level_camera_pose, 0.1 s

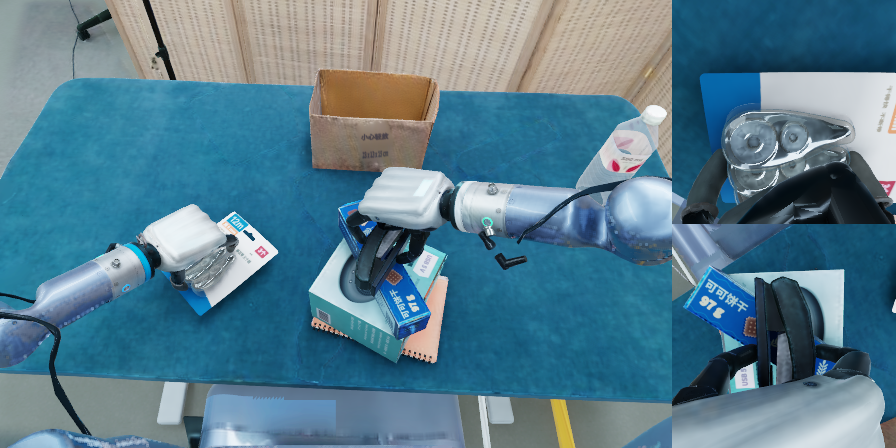R 71 525 314, -10 98 -15, -84 0 54, 48, tips 10 93 117, 2 133 142, -8 83 87, -26 81 81, -40 82 67. L -209 644 348, 13 98 -11, 69 -1 72, 82, tips 19 84 124, 32 154 135, 33 87 88, 41 86 64, 54 83 51. Camera 697, 1 83 56, 100 -1 0
R518631328490598485416500554048t500500500i500500500m500500500r500500500l500500500 L448661337513598489569499572082t500500500i500500500m500500500r500500500l500500500

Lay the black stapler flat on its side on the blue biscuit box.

R518633329490598486416500554000 L448661337513599489569499572038
